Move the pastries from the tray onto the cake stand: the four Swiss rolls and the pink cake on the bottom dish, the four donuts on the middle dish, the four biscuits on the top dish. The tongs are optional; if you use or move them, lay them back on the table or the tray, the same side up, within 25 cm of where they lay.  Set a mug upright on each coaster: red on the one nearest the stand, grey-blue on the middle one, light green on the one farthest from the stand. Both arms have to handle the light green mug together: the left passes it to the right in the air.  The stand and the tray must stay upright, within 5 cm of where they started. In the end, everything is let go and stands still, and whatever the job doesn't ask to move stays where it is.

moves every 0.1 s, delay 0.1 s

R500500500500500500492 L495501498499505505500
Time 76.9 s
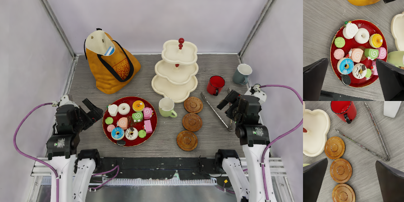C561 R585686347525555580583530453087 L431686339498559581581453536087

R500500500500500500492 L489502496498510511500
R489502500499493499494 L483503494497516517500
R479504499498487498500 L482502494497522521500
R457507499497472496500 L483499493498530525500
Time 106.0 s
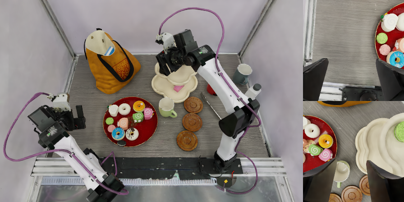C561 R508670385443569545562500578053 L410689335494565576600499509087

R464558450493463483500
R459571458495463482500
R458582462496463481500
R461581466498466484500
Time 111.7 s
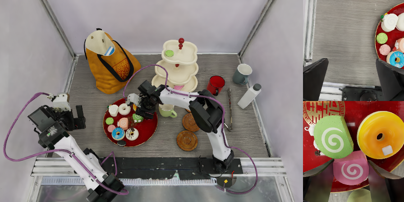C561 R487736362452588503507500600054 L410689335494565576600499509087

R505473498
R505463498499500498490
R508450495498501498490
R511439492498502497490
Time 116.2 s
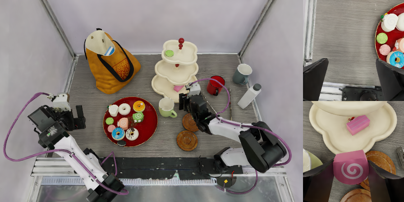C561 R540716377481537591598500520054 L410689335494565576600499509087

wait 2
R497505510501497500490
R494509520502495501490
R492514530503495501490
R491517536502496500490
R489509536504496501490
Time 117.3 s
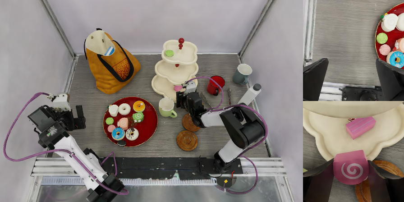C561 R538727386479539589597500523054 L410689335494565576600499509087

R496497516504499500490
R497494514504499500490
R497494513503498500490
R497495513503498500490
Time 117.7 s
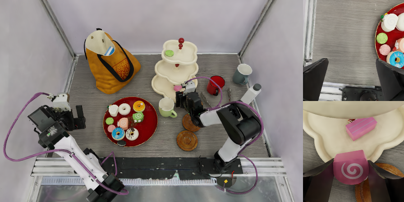C561 R538728387478539590597501523054 L410689335494565576600499509087

R497495513503499500490
R498495512
R499496508
R500498504
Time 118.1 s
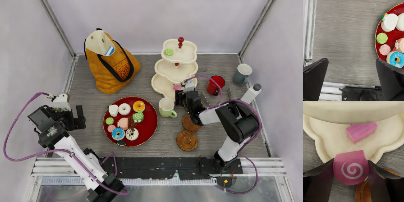C561 R537727390478536591597500524054 L410689335494565576600499509087

hold
R500502498
R500502497
R500502497
R500502497
R500502498
R500502498
R500502498
R500502498
R500502498
R501502498499500500519 L500500500500500500483
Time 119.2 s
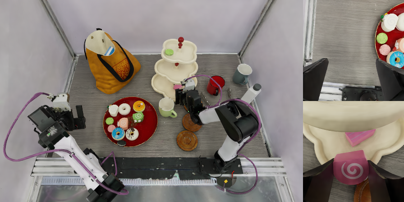C561 R537726391478535591597500524054 L410689335494565576600499509087

R501502498499500500519 L500500500500500500483
R501501498499500500516 L505501503501498500488
R500502498 L510503506501496500500
R501500496 L513504509502494500500
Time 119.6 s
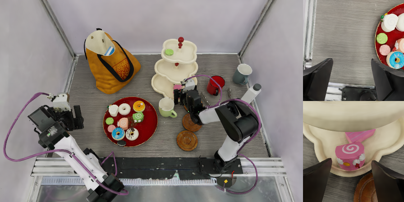C561 R537726391478536591597500524071 L411689335494564576600499509070

R502498495 L512506510502491499500
R504493489498500499500 L506505510502486499500
R506488484 L503504510503483500500
R510481473498501499500 L502503510504483500500
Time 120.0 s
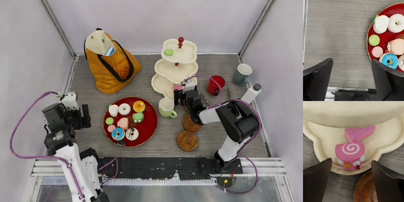C561 R538726389478537590597499524071 L419690338495564577600499508070

R512479464 L502502511505483501500
R518486454494503497500 L503502512505484501500
R526493448490505495500 L506502513505486501500
R535498450486508493500 L509502514506487501500
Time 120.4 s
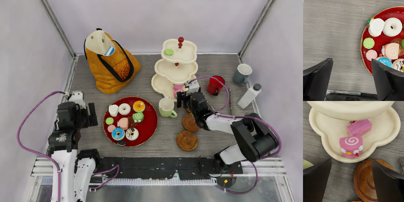C561 R541716379477536590597499525071 L425692340492562578599498511070

R542503452482509493500 L510502515507487500500
R544503456482510493500 L515504518507488500500
R545502459482510494500 L518504520507487499500
R545493462484511495500 L527504524509486498500
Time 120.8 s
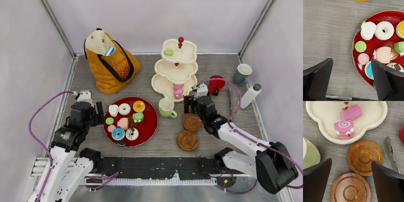C561 R551712366484546587598498519071 L433694344492560580599497512070

R543483465486511497500 L534503528511486497500
R542476463487510498500 L547504533513486495500
R541475461486509499500 L556505537514486494500
R540477455484507499500 L562508536513488495500
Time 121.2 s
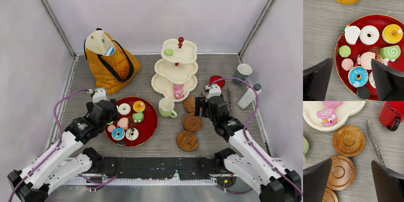C561 R564703358495553585600497508071 L449698350491558581599496514070

R539478451482504500500 L564508534512490496500
R533476457485502501500 L561505532512492495500
R528474466489501501500 L560501532513493494500
R523472483497503501500 L550507527512495494500
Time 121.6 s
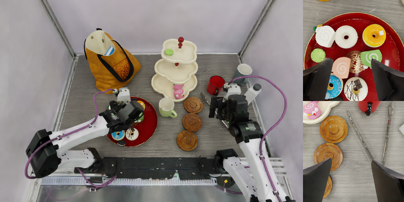C561 R578692348503560580600500496071 L469708357488558581599498516070

R522470497504507500500 L541515522510497495500
R514479502505505499500 L518519510506499501500
R506486503504502499500 L500520502503499506500
R501491502 L492514498502499507500
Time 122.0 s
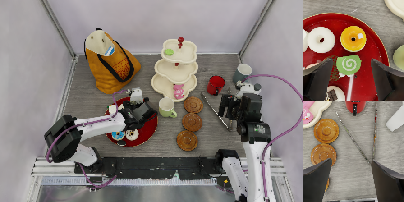C561 R583687346508559580599500489071 L479715361490556582599495515070

R500491502 L490508498502498507500
R500491503 L492502500503498505500
R500491503 L494499500503498505500
R500493502 L494499500503498505500
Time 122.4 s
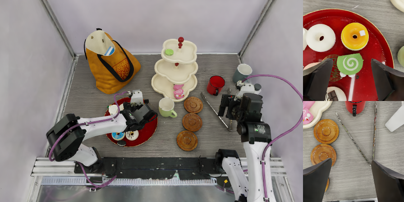C561 R583686346508558581599500490071 L479718360489557581599497515070

R500495502 L493499500503498505500
R500498501 L493500500503498505500
L494500500502499504500
L495501500501499503500
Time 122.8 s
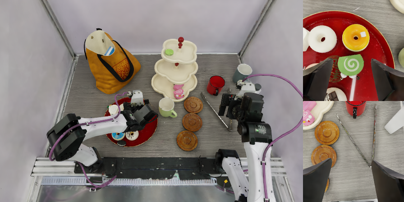C561 R583684347508557582600500490071 L478717361487555583599500516070

L497501499
hold
hold
hold
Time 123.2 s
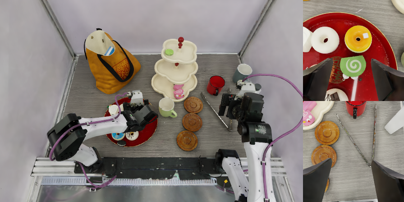C561 R583684347508557582600500491071 L477717361485554583599501517070

hold
hold
L501512500
L502522500501501499500
L504533501
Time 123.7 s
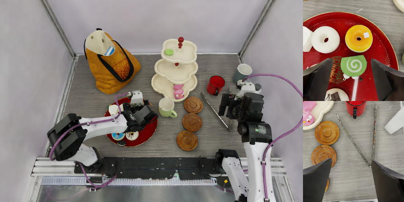C561 R583684347508557582600500491071 L476720360484554582599503517070

L506536503502501497500
L509528506503500495500
L508523505503500496500
L503521500
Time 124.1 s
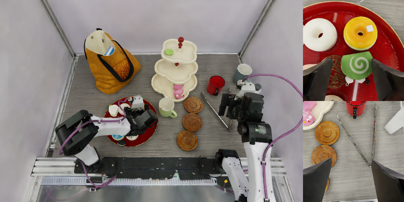C561 R583684347508557582600500490071 L478728361485551585598499518070

L498519496497502501500
L495515494495502502500
L500506497497502500500
L505501500498501498500
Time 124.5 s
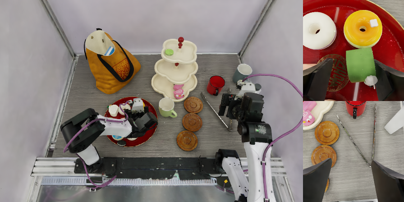C561 R583684347508557582600500490071 L476733360484552584598503518070

L505500501498501498500
L505500501498501498500
L505500501
L504499502
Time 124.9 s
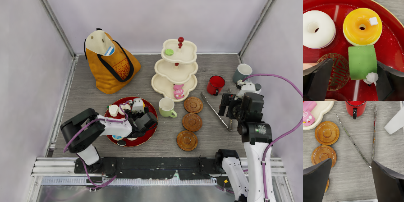C561 R583684347508557582600500490071 L476734360485554583599502516070

L504498502
L503497502
L502498502
hold
